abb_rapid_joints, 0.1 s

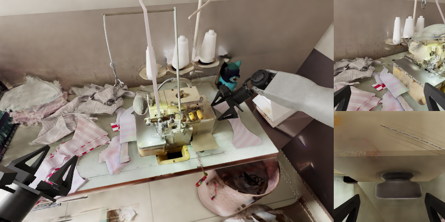R joints -57 -61 73 85 -35 -6 65, 597 -248 65, -1 72 -70, 100 1 -1, 81. L joints -32 16 28 -139 29 22 35, 402 290 232, 87 -49 0, -49 -87 0, 89. Torso joints -415. Base. Head -10 50. Camera 169 52 622, 64 -11 -76, -18 -98 0
T_ROB_R: MoveAbsJ [-57.2,-60.8,72.6,84.9,-35.0,-6.3,64.9], vmax, fine, tool0;
T_ROB_R: g_MoveTo 80.7;
T_ROB_L: MoveAbsJ [-32.0,16.1,28.1,-138.7,29.1,22.3,35.4], vmax, fine, tool0;
T_ROB_L: g_MoveTo 89.3;
Set_torso [-415.0];
Set_base [0.0,0.0,0.0];
Set_head [-10.0,49.6];

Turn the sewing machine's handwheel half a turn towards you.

T_ROB_R: MoveAbsJ [-59.5,-55.9,73.2,76.9,-37.0,-13.2,76.4], vmax, fine, tool0;
T_ROB_R: g_MoveTo 81.3;
T_ROB_L: g_MoveTo 88.5;
